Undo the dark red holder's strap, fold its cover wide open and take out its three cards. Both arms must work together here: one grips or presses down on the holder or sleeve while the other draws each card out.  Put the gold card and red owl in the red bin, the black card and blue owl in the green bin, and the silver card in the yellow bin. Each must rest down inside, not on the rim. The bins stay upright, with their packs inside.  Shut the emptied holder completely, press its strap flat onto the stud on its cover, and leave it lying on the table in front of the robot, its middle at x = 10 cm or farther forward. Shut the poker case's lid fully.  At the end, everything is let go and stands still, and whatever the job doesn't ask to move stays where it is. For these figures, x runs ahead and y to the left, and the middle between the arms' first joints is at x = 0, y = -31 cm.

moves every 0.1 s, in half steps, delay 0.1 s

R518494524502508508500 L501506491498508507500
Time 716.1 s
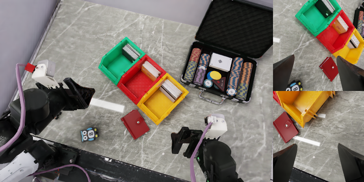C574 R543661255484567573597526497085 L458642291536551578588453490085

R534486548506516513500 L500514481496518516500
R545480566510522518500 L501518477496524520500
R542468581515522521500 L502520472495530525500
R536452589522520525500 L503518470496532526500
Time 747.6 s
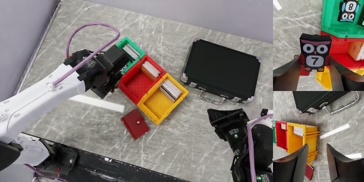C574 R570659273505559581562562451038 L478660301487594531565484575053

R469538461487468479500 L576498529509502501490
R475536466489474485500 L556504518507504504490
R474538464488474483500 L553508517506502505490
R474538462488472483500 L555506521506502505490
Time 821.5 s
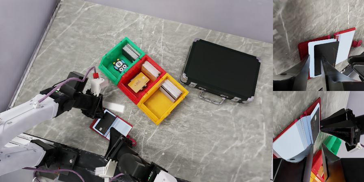C574 R476682259428549550459413527019 L468689276561579499570446453024

R490526514 L500512500
R484518517 L500512500
R481498519504500507500 L500510500
R473486521505498511500 L500510500
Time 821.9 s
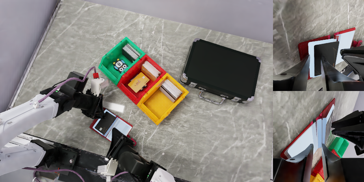C574 R477689259431553549455415529019 L468689276561579499570446453024

R470486520505498509500 L500510500
R469488520504498507500 L500510500
R468490518502498506500 L500510500
R470492518502498506500 L500510500
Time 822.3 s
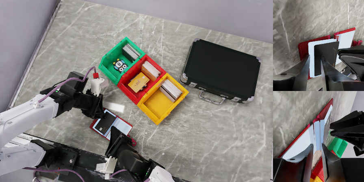C574 R476689261430551550457414528019 L468689276561579499570446453024

R473494515 L500510500
R479492513 L500510500
R482492510 L500510500
R483490507 L500510500
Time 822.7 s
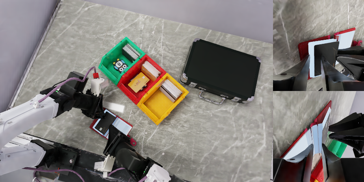C574 R474690262430550550458414527019 L468689277561579499570446453024

R483490507 L500510500
R483490507 L500510500
R483490507 L500510500
R487492506 L500510500
R490494503 L500510500
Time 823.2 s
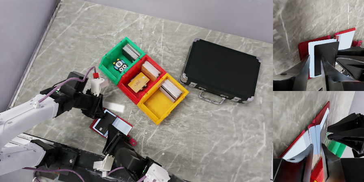C574 R473689263429549551459413527019 L468689277561579499570446454024

R496500499 L500510500
R497502497 L500510500
L500510500
L500510500
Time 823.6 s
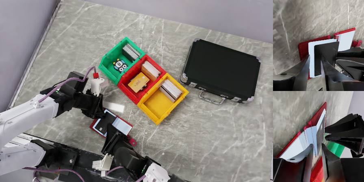C574 R472688263429549550459413527019 L468689277561579499570446454024

L500510500
L500510500
L500510500
R500498500500500500480 L500510500
R500498500500500500480 L500510500
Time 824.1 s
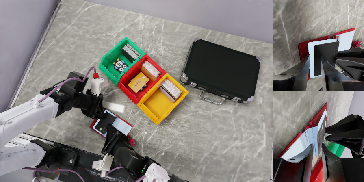C574 R472689263429549550459413527015 L468689277561579499570446454024

R500498500500500500489 L500510500
L500510500
L500510500
L500510500
L500510500
L500510500
R508498493 L500510500
R517494488 L500510500
R526492482 L500510500
R535490477 L500510500
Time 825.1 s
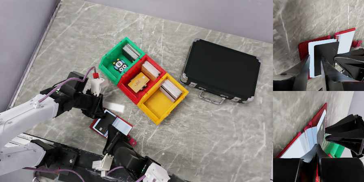C574 R472688263429549550459413527001 L468689277561579499570446454024

R543486470 L500510500
R546484467 L500510500
R550482464 L500510500
R546482467 L500510500
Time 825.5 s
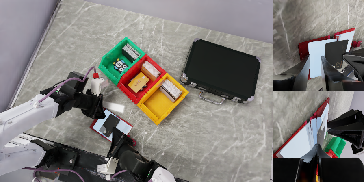C574 R477687259429550550458413527001 L468689277561579499570446454024

R541484471 L500510500
R529488479 L500510500
R529474479 L500510500
R532460475 L500510500
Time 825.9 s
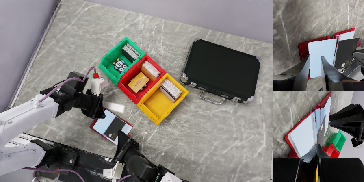C574 R483685256429550550458413527001 L468689277561579499570446454024

R529464479 L500510500
R520480483 L500510500
R515508487 L500510500
R516524485496502493499 L500510500
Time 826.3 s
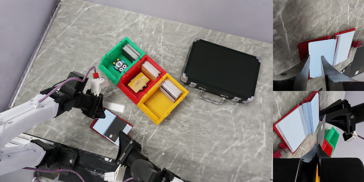C574 R484678255427546551461411525001 L468689277561579499570446454024

R515520487496502495499 L500510500
R513518488 L500510500
R512514490 L500510500
R507506496 L500510500
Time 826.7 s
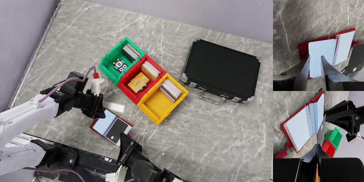C574 R485680254428549549459413527001 L468689277561579499570446454024

L500510500
L499510498
L500510500
L500510500
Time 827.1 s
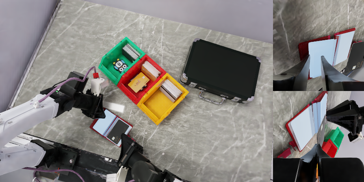C574 R486681253429550550459413528001 L468689277561579499570446454024

L500510500
L500510500
L500510500
R498452501 L498486499
R498406501 L498464499
R495380533498500499499 L465442500503500503493
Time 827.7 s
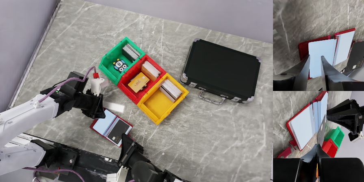C574 R487679253430550550458414528001 L468689276561579499570446454024

R488374569497504497499 L431422507507498502493
R488428591490504486499 L410420513510498499487
R501488592484502476499 L405430510510500499491
R502518581482498474499 L411442496506506500494
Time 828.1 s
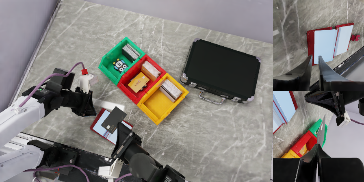C574 R485658264430546555464411528001 L459681278560580504573448456012

R497522553485494479499 L440458487504510499500
R490502557489494485499 L441454491506510498492
R487488567490494488499 L438450494507508496492
R485478588491496490499 L423442501509506495500
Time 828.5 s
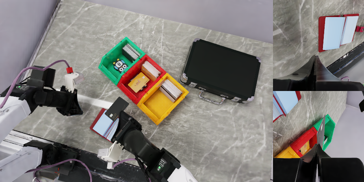C574 R486662274437557553456418536001 L448676278559580505574449456002

R490484570494496494499 L441450499509506495500
R493488565493496492499 L472462490507510496500
R490492564491494490499 L495474485503512497500
R489484585490496488499 L503476491503510495500
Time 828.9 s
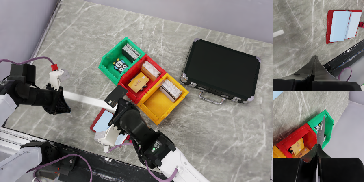C574 R485660286440560553454420540001 L439672279560580508574449456000

R495484571493496492499 L503476497505506496500
R497488566491496490500 L502476501505504496500
R497492564488496489500 L502480501505502496500
R492488584488498489499 L501486502
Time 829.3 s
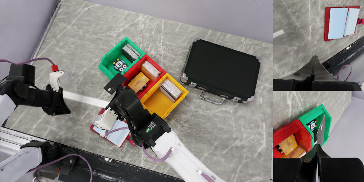C574 R484658297444564552453423543001 L439671278561579507572449453000

R497490566491498492500 L502494499
R503494564489498491500
R503496564488496489500
R496488583488498489500
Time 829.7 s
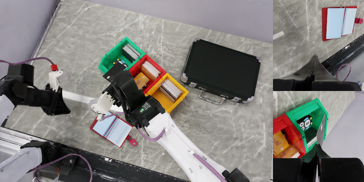C574 R482657309448568552451427547001 L439669278562578507571449452000

R501490565489498493500
R508504560486498490500
R508512560483498486499
R501510573483498486500
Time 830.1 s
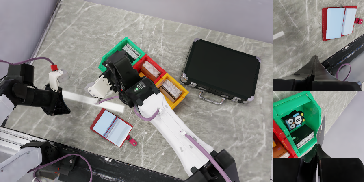C574 R481655321451571551450429550001 L439669278562578507571449452000

R509542558480498483500
R518576532477498480500
R523574506478496482500
R520572498480496483500
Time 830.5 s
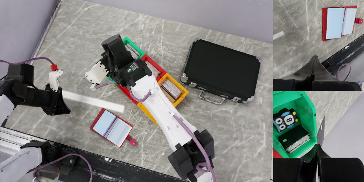C574 R479660331456576547447435555001 L439669278562578507571449452000

R518556499485496486500
R514540504491496490500
R512526507495496491500
R512524505496496493500
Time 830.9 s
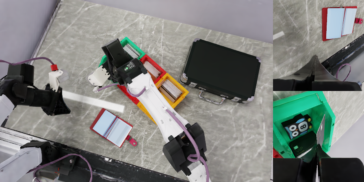C574 R480671330461582541443443560001 L439669278562578507571449452000

R511520507496496493500
R509518508496496495500
R508518506496496495500
R509520503496496493500
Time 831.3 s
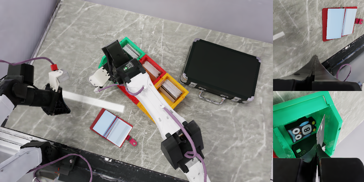C574 R480675330462584539442446561001 L439669278562578508571449452000

R509518503496496493500
R509516503496496495500
R509518503494496495500
R509510501496496495500
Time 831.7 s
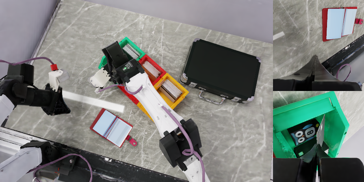C574 R481678330464585538441447561001 L439669278562578508571449452000

R507506502497496497500
R509502501
R507498502
R507498502
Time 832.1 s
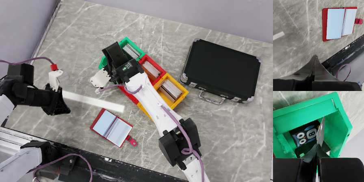C574 R481679330465586538441448562001 L439669278562578508571449452000

R507498502
R505498503
R505498503
R505502503
R504504501
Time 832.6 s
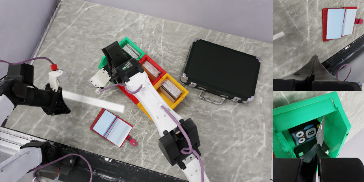C574 R481678331465586537439449561001 L439669278562578508571449452000

R502504501
hold
R496498499
R495496497
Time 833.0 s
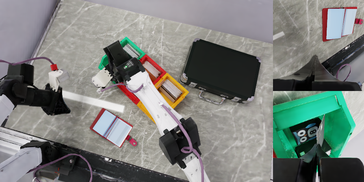C574 R482679331466587536439450561001 L439669278562578508571449452000

R496496499
R498496499
R498496499
hold
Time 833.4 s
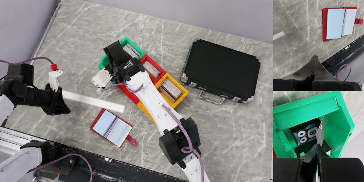C574 R482679331465586536439450561001 L439669278562578508571449452000

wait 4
R498498501500500500520
R498498501500500500520
R498498501500500500516
hold
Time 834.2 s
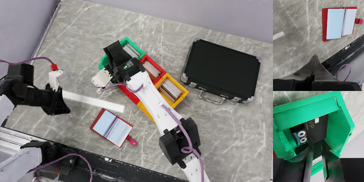C574 R482679331465586536439450561019 L439669278562578508571449452000

hold
hold
hold
hold
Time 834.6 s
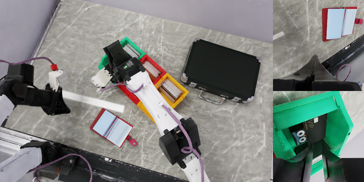C574 R482678331465586536439449561019 L439669278562578508571449452000

R501504498
R503478497503500503500
R503446497509500510500
R501418498515500514500
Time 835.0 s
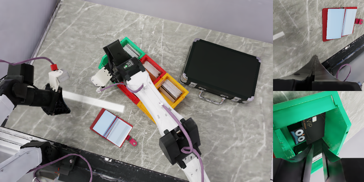C574 R482678331464586537439449561019 L439669278562578508571449452000

R499410498517500516500
R500386487523500520500
R505386469525498521500
R510402457521498521500
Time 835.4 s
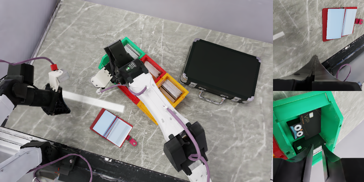C574 R482672328461583539441445559019 L439669278562578508571449452000

R507422448520498519504
R505444440518498517500
R508474424512496513500
R500480439510496512500
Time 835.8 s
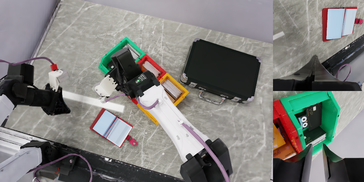C574 R487665319457580542442440555022 L439669278562578508571449452000

R496478439510496512500
R497476436512496513500
R508482416510496512500
R505478434510498512500
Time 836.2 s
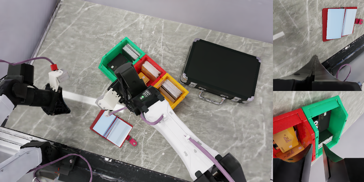C574 R489667308455579541441439553022 L439669278562578508571449452000

R501474437512498511506
R503478434512498511506
R512492417507498510505
R510490432507500508500
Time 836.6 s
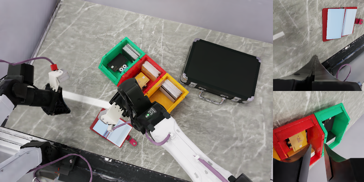C574 R490666296453578541441437550028 L439669278562578508571449452000

R510488436509500510500
R511490434509500510500
R518500417509500508500
R514496435508500506500
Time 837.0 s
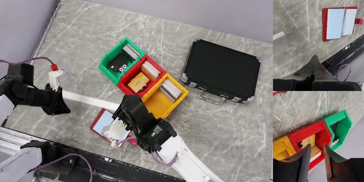C574 R492667285450577540440436548028 L439669278562578508571449452000

R515494439508502506506 L510508499498500499500
R517496438508504506506 L523514499496500495500
R525508419506502505500 L535520498496500493500
R521504433506502505500 L534520494496502493500
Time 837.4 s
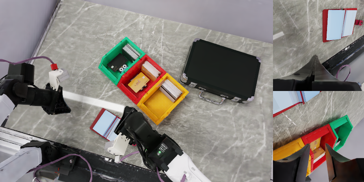C574 R493667273448576539439435546033 L440670279562578508571448453000

R520502437508504506500 L538524488493502492500
R522504437508504506500 L540526488493500490500
R528514420506504505500 L546528488490500488500
R523510439506504505500 L540524488492500488500
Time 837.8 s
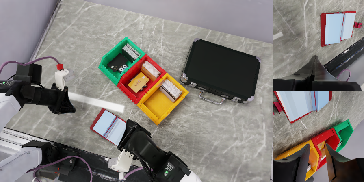C574 R495668261446575538439434543033 L444672279563578507571447453000

R522512441506506505506 L543522489491500486500
R525520440506506505506 L547524490491500486500
R530530426505506503500 L552526486491500484500
R527546446505506503500 L560530486490500482500
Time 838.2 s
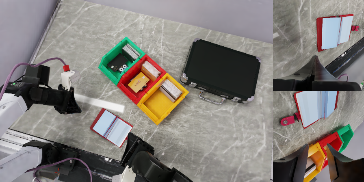C574 R497670249444574536438433541039 L449675279565576504569444455000

R519558473506510505500 L563532487490500482500
R516552497506512505500 L551524490493500483500
R510552505506512505500 L550522493493500485500
R504540507506508506500 L546520494495498485500
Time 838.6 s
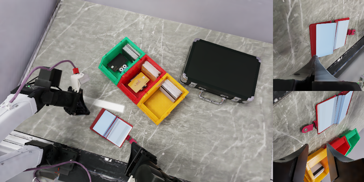C574 R499678243444575536437434541039 L456680278568573501566439457000

R502540508506508506500 L547520490493500485500
R506534505506508505500 L538518486494500487500
R506518505506508506500 L534514489494500487500
R506506505506506506500 L532512488496502489500
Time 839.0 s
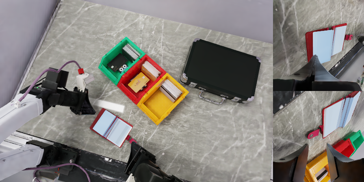C574 R499684243444575536437434541039 L461682279571571501565436459000

R509504503506506505500 L531512484495502489500
R513506502505506503500 L528512483495504489500
R515510500504506501500 L526512484495504489500
R513508500502506501500 L526514482495504489500
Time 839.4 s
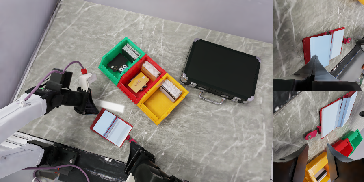C574 R499684244443573538439432541039 L464684279572569501564434460000

R505502503 L523512480495504491500
R501496502 L519508480495504491500
L516506483498504492500
L511504482498504492500
